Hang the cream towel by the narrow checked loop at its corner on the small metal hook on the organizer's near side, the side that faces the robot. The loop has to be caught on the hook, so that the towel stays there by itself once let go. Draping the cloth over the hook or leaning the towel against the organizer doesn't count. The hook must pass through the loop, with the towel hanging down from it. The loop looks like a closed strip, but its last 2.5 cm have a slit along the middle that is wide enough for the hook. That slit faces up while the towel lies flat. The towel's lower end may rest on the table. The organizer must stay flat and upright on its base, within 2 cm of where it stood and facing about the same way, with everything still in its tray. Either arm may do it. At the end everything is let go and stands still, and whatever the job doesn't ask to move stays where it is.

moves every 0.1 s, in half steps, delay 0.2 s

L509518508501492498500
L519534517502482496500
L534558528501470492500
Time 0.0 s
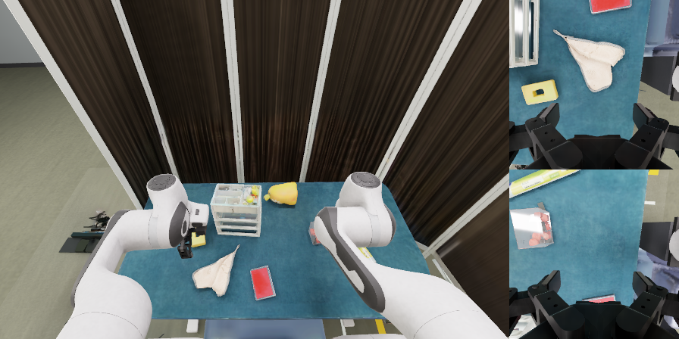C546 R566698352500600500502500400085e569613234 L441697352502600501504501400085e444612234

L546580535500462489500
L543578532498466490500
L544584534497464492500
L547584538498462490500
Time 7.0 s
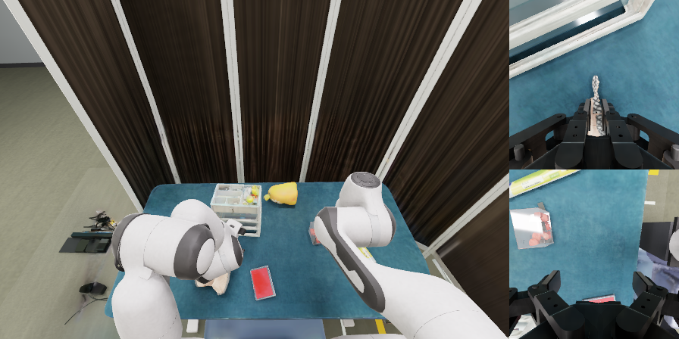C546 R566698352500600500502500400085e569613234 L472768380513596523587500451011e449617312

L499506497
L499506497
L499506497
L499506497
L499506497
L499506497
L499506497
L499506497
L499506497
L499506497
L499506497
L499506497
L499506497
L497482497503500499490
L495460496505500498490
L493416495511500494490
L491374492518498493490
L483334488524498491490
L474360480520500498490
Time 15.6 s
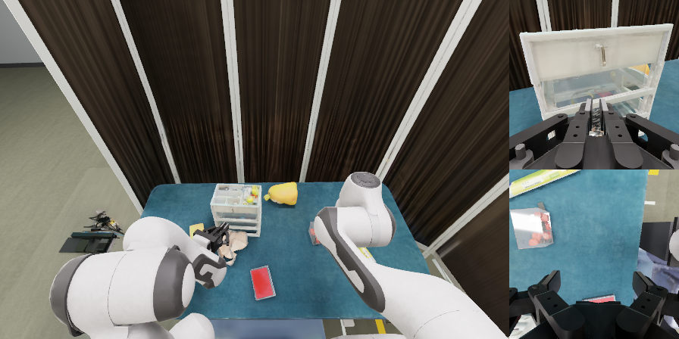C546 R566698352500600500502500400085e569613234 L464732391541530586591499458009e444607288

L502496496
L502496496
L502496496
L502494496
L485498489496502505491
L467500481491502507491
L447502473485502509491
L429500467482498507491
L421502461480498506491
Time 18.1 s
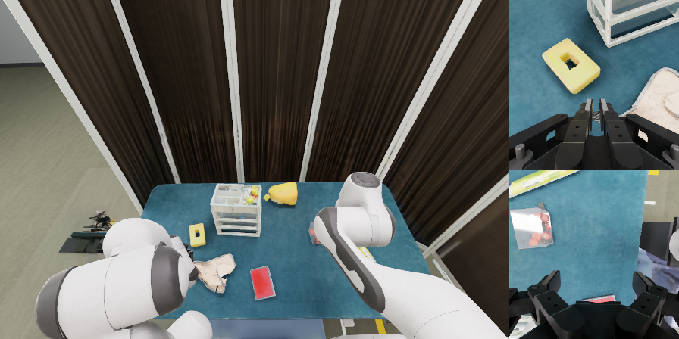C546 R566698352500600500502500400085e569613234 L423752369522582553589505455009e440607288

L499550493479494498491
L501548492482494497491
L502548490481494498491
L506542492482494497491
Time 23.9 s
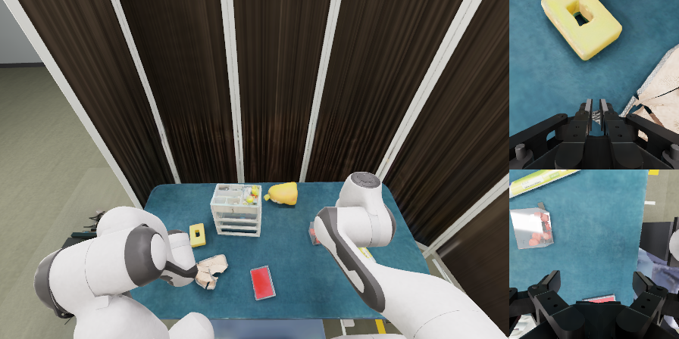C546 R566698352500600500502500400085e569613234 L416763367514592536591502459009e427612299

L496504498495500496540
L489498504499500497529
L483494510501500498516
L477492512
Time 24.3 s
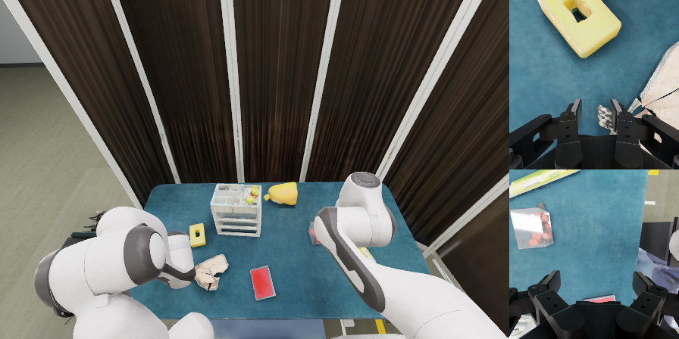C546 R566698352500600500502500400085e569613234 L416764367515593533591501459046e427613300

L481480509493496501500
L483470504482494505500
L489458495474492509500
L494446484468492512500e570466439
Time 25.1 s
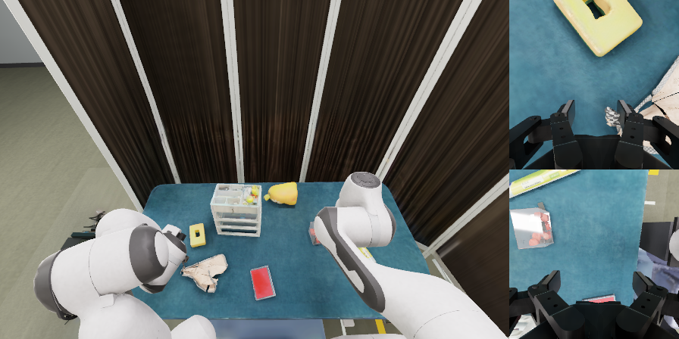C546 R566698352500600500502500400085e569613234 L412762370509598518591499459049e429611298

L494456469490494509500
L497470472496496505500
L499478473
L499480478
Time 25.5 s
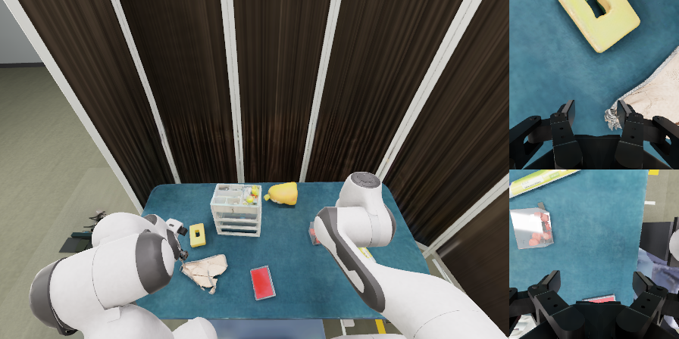C546 R566698352500600500502500400085e569613234 L411757369505599511592500461049e433609293

L500478480
L498478484
L500478491
L500484496
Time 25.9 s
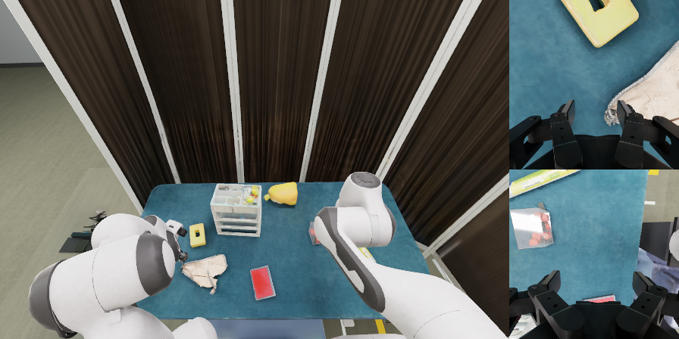C546 R566698352500600500502500400085e569613234 L411757367505599510592499462049e434608292

L501492498
hold
L499506502
L498506504
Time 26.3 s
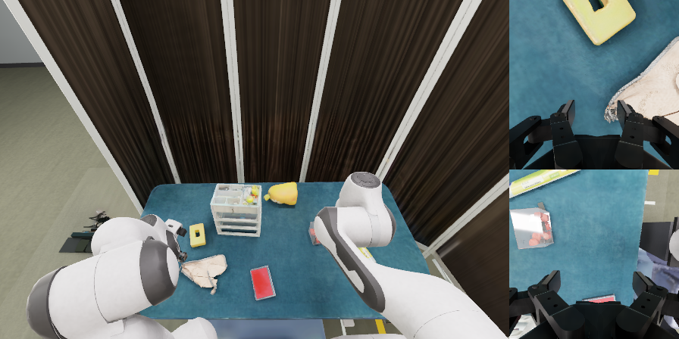C546 R566698352500600500502500400085e569613234 L411754366503599510593501462049e436607289

L498506504
L500506504
L500506504
L500506504
L500506504
L500506504
L484510502496488498500
L470514500494476499500
L453518497491464500500
L444520498489460500500
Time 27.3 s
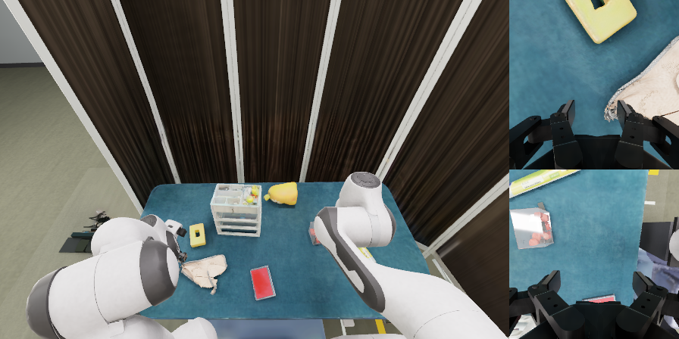C546 R566698352500600500502500400085e569613234 L410754365503600509594500466049e436607289

L441522496489456500500
L441522496491456500500
L457518499494468499500
L461516499496472498500
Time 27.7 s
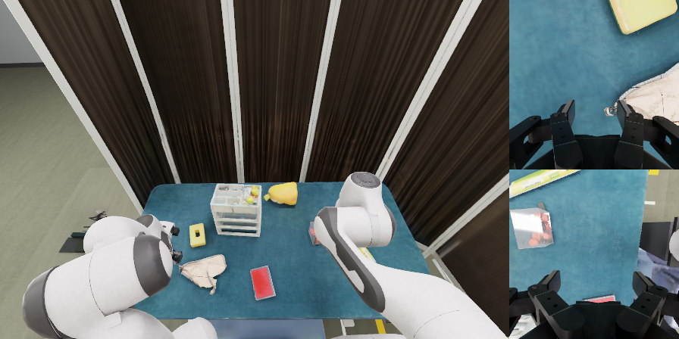C546 R566698352500600500502500400085e569613234 L402757363500600504599500487049e432609292

L466514498496474498500
L466512498496474498500
L470510500496478498500
L471510501498482499500
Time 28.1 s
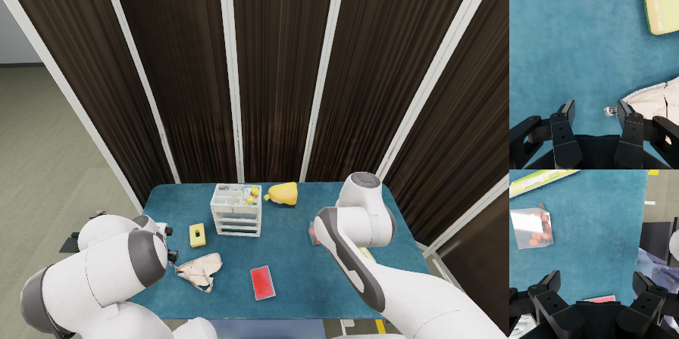C546 R566698352500600500502500400085e569613234 L398759362500600502600500501049e429610294

L474510500498482499500
L474510500498482499500
L474510500498484499500
L476508500498486499500
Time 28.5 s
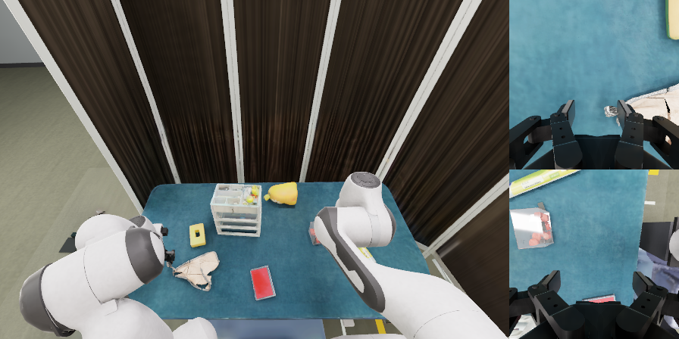C546 R566698352500600500502500400085e569613234 L395760362500600501599500511049e427611295

L482506501498490499500
L487504501498494499500
L490504502
L490502502
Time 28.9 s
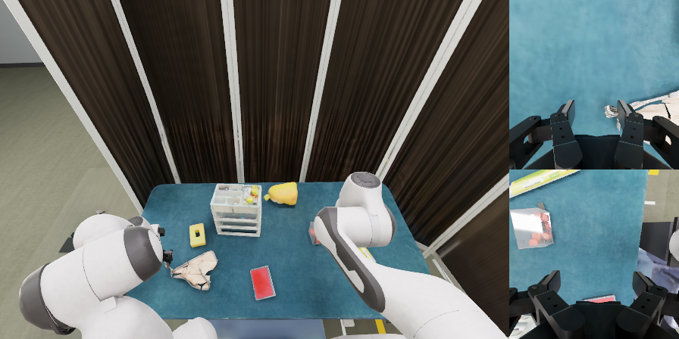C546 R566698352500600500502500400085e569613234 L393761361500600501599500516049e427611296

L490502502
L490502502
L493502501
L495502502
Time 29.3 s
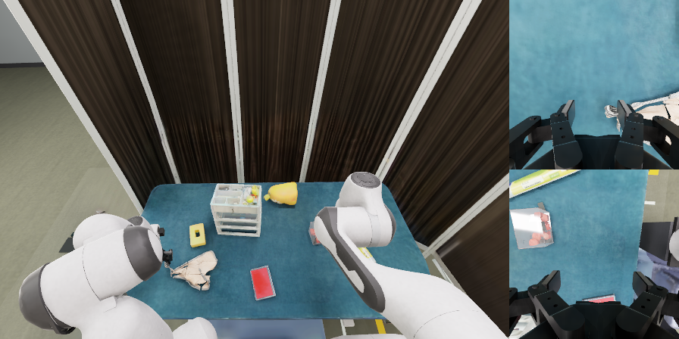C546 R566698352500600500502500400085e569613234 L393761361500600500599500516049e426611296

hold
hold
L504500502
L504498502
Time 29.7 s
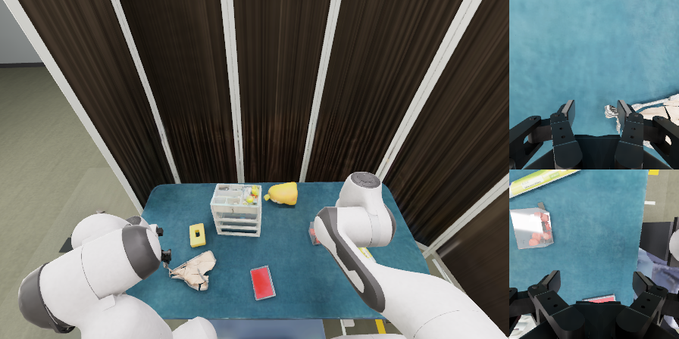C546 R566698352500600500502500400085e569613234 L391762362500600500599500517049e425611297

hold
hold
hold
hold
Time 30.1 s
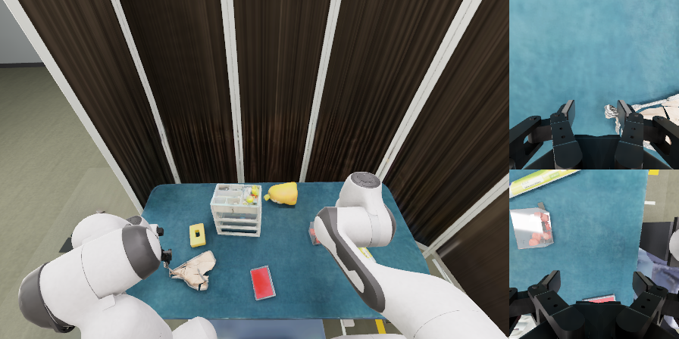C546 R566698352500600500502500400085e570613234 L392762362500600500599500517049e425612297

R478506499499500502500
R459510500500502504500
R430518500501504507500
R408524502500506509500
R396530503502506512500
R394532504502508512460
R395534507502508512460
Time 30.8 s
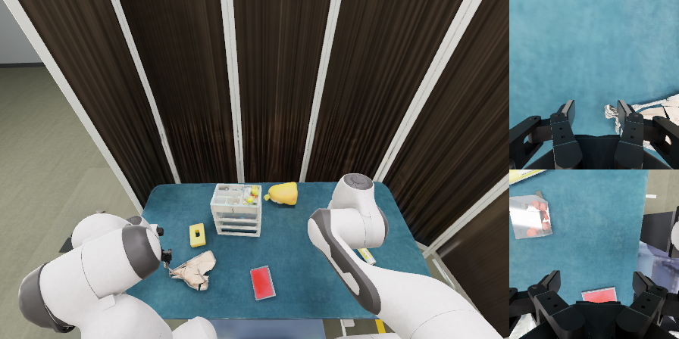C546 R556699352497600500501500400085e570613234 L392762362500600500599500517049e425612297

R397534508500508511460
R421528507499508508460
R421528507499508508460
R414528507500508511460
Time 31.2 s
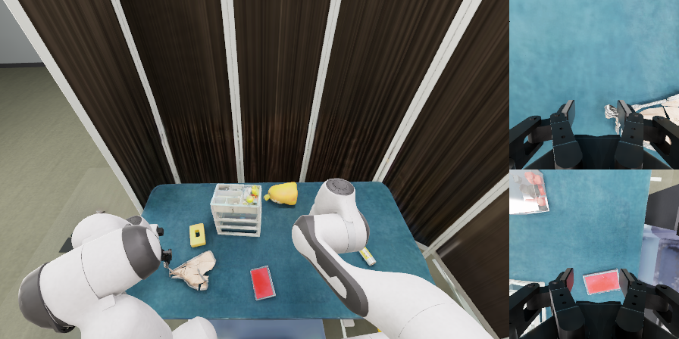C546 R542703351492600501499501400042e571612237 L392762362500600500599500517049e425612297

R403528508502508512472
R419526506500506509485
R417528505500508509500
R411528505500508511500
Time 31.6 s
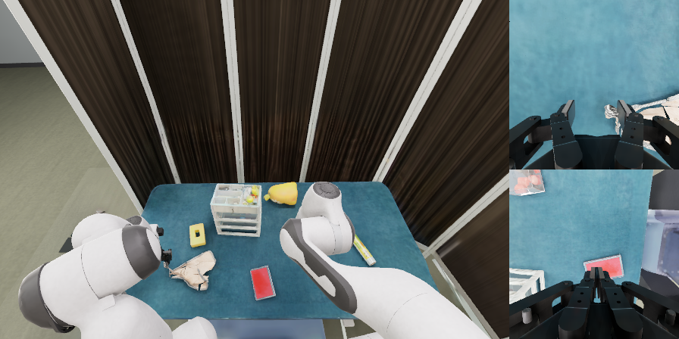C546 R531706352488599502497501400001e571610240 L392762362500600500599500517049e425612297

R402530505499508513500
R418524504498506510500
R414524507498508510499
R409524509498508510499
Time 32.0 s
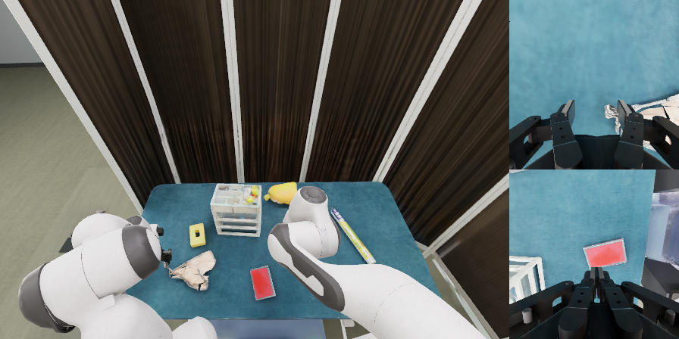C546 R519709352483599502496501400001e570609245 L392762362500600500599500517049e425612297

R398524510500508511499
R413520510498506510499
R409522509498508510499
R404522511497508512499
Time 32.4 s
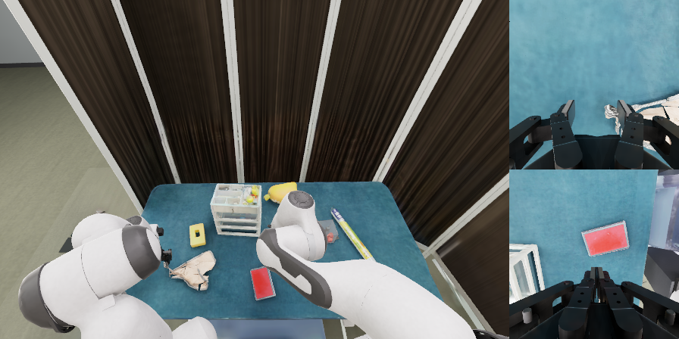C546 R508712352480598503494502400001e569607250 L392762362500600500599500517049e425612297

R393524510499508513499
R412522508498506510499
R407524508498508510499
R405526509497508512499
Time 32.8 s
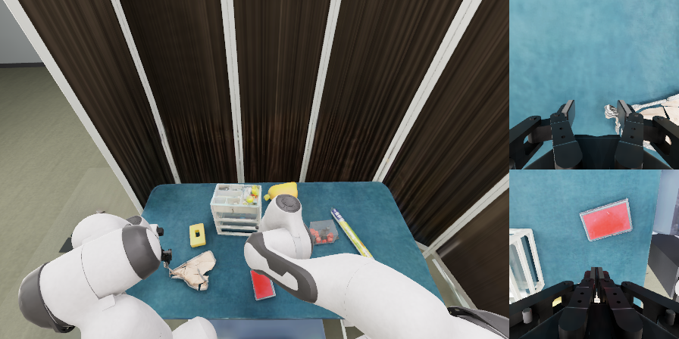C546 R497715352476597504492502400001e566606257 L392762362500600500599500517049e425612297

R394528509499508513499
R410524507498508510499
R408528506497508512499 L501502498500500496500
R405532507497508512499 L499504497502500490500
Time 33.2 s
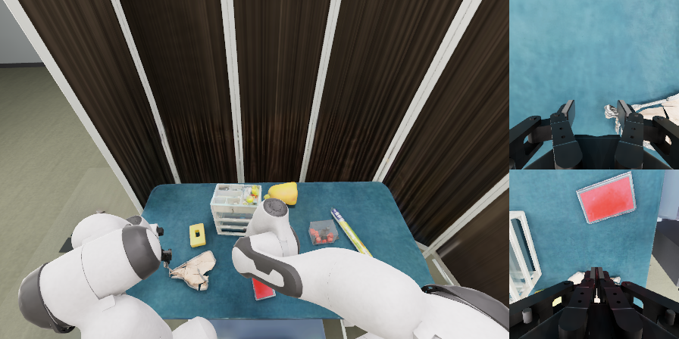C546 R485718352472596505489502401001e563605264 L392761362500600500599500517049e425611296

R397536508496508514499 L496504498502500486500
R414530507498506510499 L496504500503502488500
R412534508498506510499 L495506502504504486500
R407536508498508510499 L497508503505504483500
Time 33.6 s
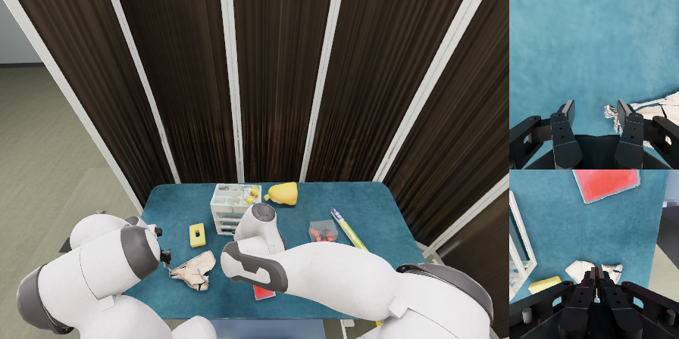C546 R474722352468595506488502401001e558605272 L392761361505600500598495518049e425611296

R405538509497508512499 L498510504504504480500
R399546506497508512499 L494512504504504480500
R397552508498508510499 L493514506504504480500
R398552508498508510499 L494516508506504481500
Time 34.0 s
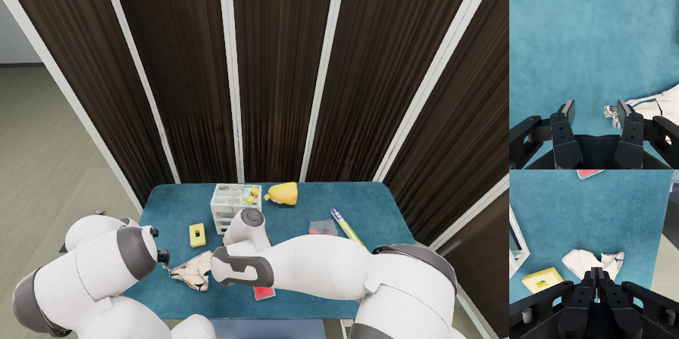C546 R463727353464593506486501401001e553607281 L391761360512599501597488519049e424611295

R398556508500506511499 L495520511506504481500
R398556510500506511499 L495524511507504479500
R402554510500506509499 L495526511505504478500
R401556512500506509499 L493528512505504478500
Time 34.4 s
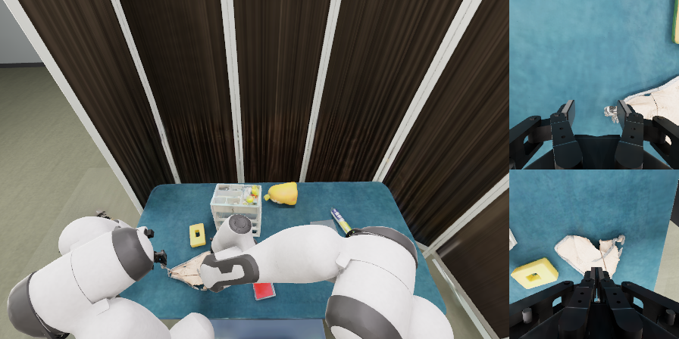C546 R451734353460591508483501401001e546611292 L391760359520598503596480518049e422612294

R400556514500506509499 L493528512506502476500
R404554515500506509499 L494528515507502479500
R404556515500506509499 L495528515507502483500
R403558517502506510499 L497526516507504490500
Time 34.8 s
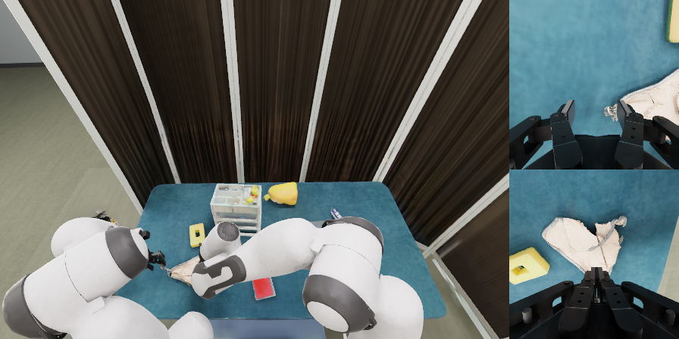C546 R438741353457590508481500402001e538617300 L390760358529596504594471518049e419613295

R406556516502506510499 L500524515505504493500
R406560516502506510499 L502522516505504493500
R408562517502506510499 L501520513504502495500
R420562518501506507499 L500518511504502495500
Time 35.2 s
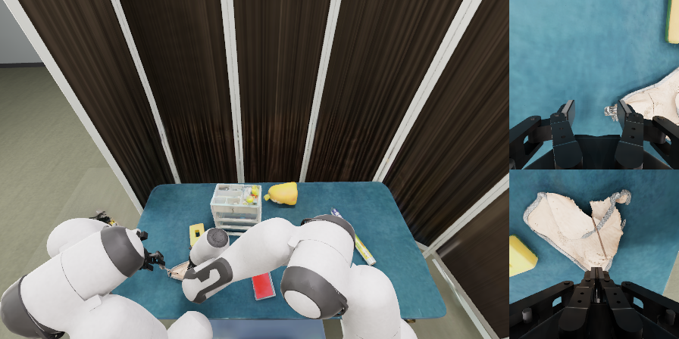C546 R426749353454588509479500402001e529624306 L390761359532595505593468517049e417614296

R433562519502504505499 L497516507
R446560520 L496510505
R456554520 L497504501
R463542519
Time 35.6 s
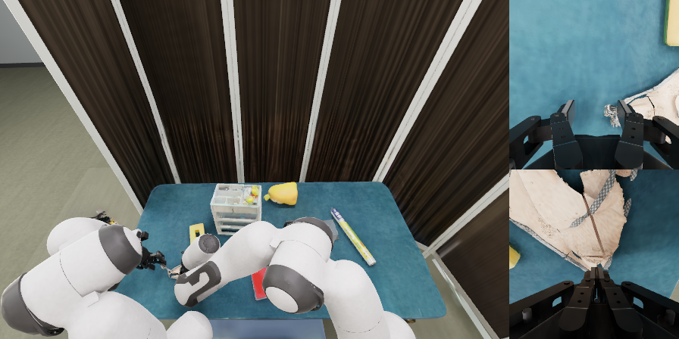C546 R418757354452587510479499402001e522632310 L390764360535594506592465516049e415615297

R471534516
R477530514 L499496497
R483524510 L499496497
R486526507 L501496498
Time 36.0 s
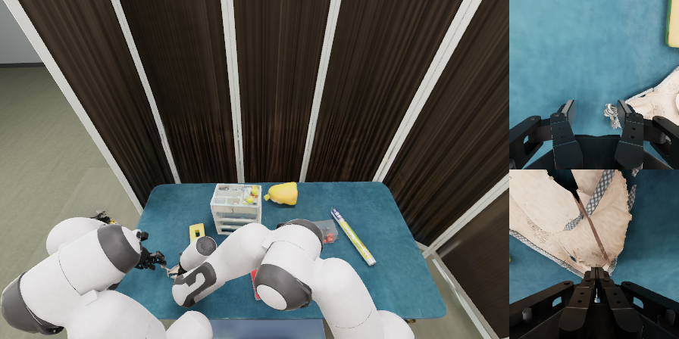C546 R415762355451587510478499402001e518637312 L389764361535594506592465516049e414616298

R488528508 L501496498
R489528506 L502496496
R489532506 L502496496
R491538505 L502496496
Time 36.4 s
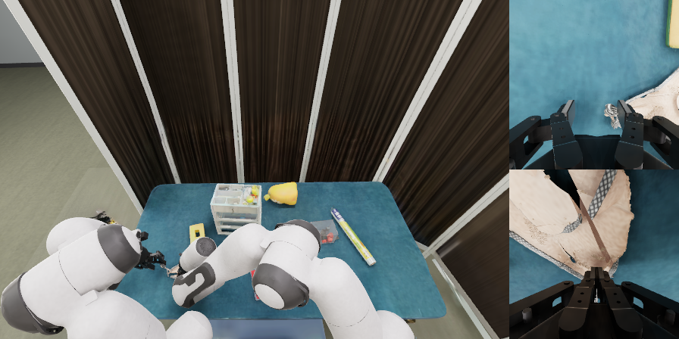C546 R414763355451587510478499402001e517638313 L389764361534594506592465516049e414616298

R492540503 L502496496
R492540503 L502496496
R493540501 L502496494
R496538500 L504496495
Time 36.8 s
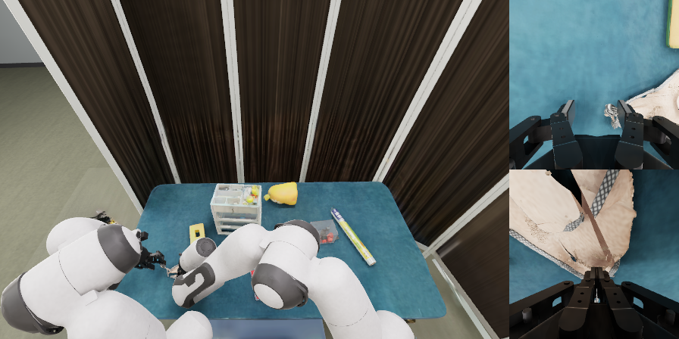C546 R413763356450586511478500403001e517639313 L389764361534594506592465516049e414616297

R496538500 L503498497
R496538500
R496538500
R496538500
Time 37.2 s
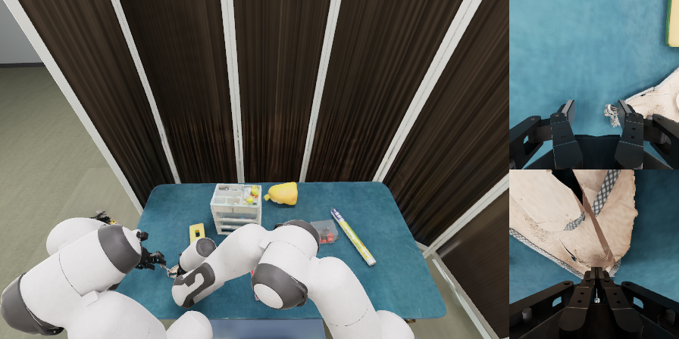C546 R413764356450586511478500403001e517639313 L389764360534594506593466516049e414615297

R496538498
R496538498
R496538498
R496538498
R499536497
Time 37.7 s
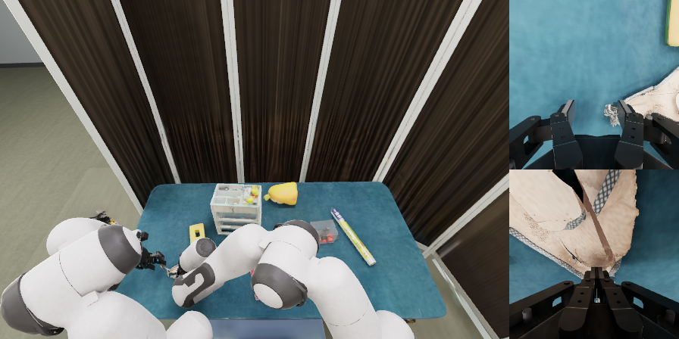C546 R413764356450586512478500402001e517640313 L389764360534594506593466516049e415615297

R499536497
R499536497
R499536497
R500536496
R500536496
R502536496
R502536496
R502536496
R502532496 L498498504
R502528496 L496494505
R502524496 L495488507
R502522496 L492482509
R502522496 L488476512
R502522496 L487470514
R502522496 L487464516
R502522496 L485462515
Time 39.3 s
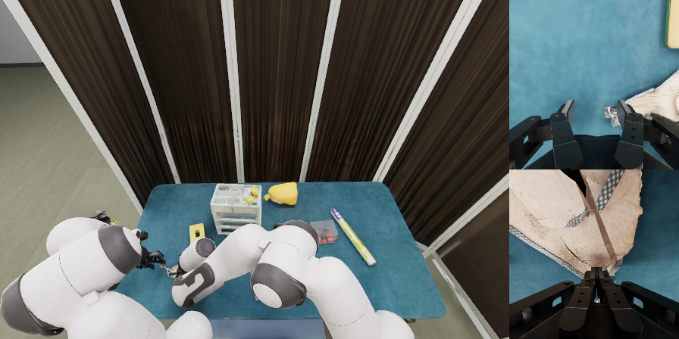C546 R413764357450586512478500403001e517640313 L389763361533594507593466515049e415615297

R502520496 L486462512
R502520496 L488466508
R502520496 L488470503
R502520496 L488472502494498499500
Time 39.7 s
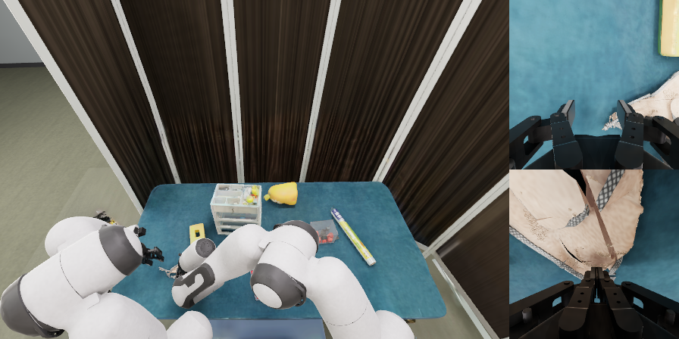C546 R413764356450586512478500403001e516640313 L387759364533594508593466514049e416614296

R501520498 L487474501494498499500
R503520499 L487474501494500499500
R503520499 L488478497494500499500
R503520499 L489482495494500499500
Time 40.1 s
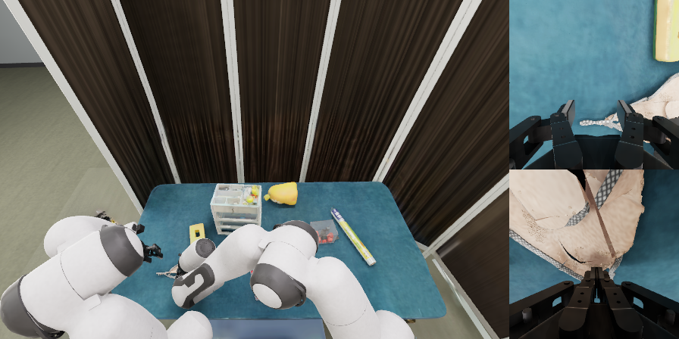C546 R413764356450586512478500403001e516640313 L386756366534594509593465515049e417614295

R503520499 L491486492493500501500
R503520499 L491488490491500500500
R503518499 L492490488491500500500
R503520499 L492490488491500500500
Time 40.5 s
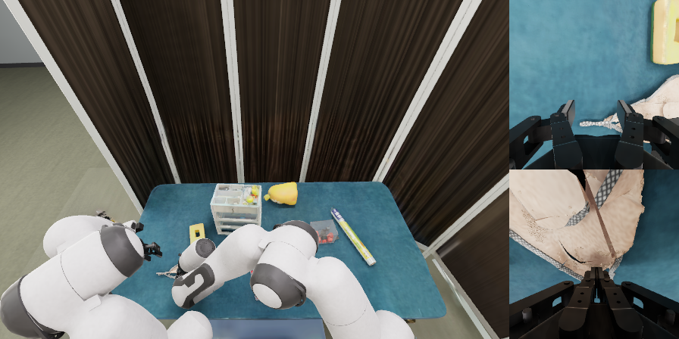C546 R413764356450586512478500403001e516640313 L386755367534594509593465515049e417613295

R503520499 L492490492
R503520499 L495494496
R503520499 L499498497
R503518499 L501500498
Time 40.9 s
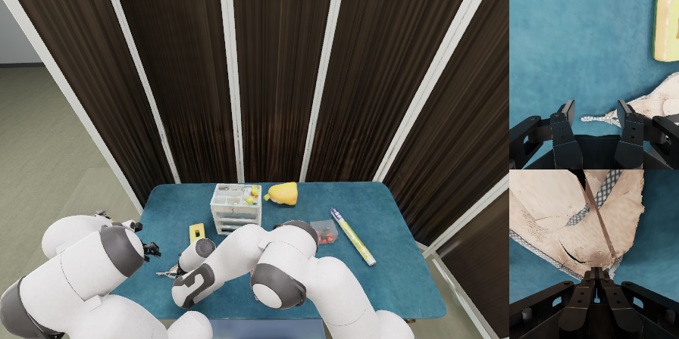C546 R413764356450586512478500403001e516640313 L385754365534594506593466516049e417613295

R503518499
R503520499
R503518499
R503518499
R503518499
R503520499
R505498498
R507476499
R514452497
R520426498
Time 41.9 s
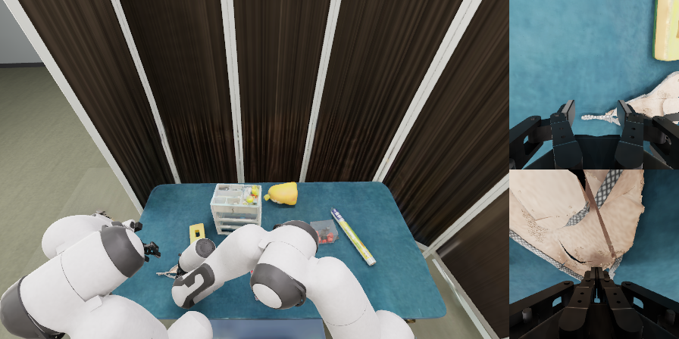C546 R413764356450586512478500403001e517639313 L385754365534594505593466516049e418613295

R543408497498500495499
R563394495499500493499
R567408492499500493499
R583414490500498491499 L502500496499492502500
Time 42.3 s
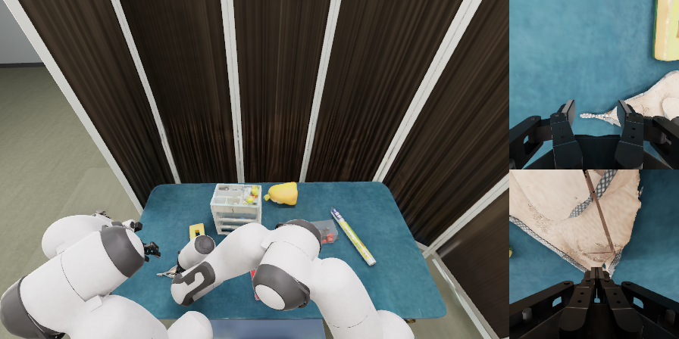C546 R414758357451587511478500402001e519635311 L385754365534594505593466516049e418613295

R594422489498498490499 L502498494496482505500
R603424488498498490499 L505498493493474506500
R586436487499498493499 L505496493495480507500
R586432483499494493499 L505494493496478509500
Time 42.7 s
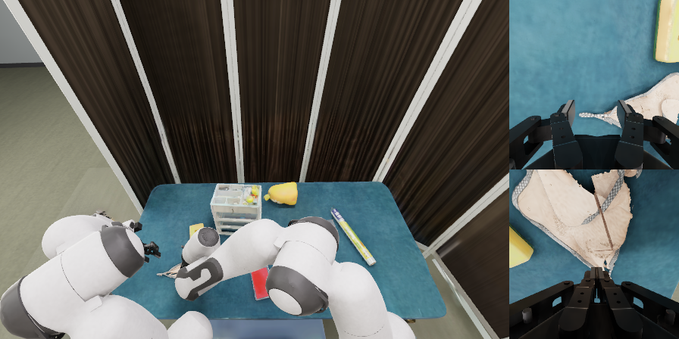C546 R424749357455589510479500402001e527627307 L385754365533594505591466523049e418613295

R587430481500492491499 L504492491495476511500
R596426480500492491499 L504492491494472513500
R580434482501492494499 L504492491495478511500
R584432482501492494540 L504492491495478511500
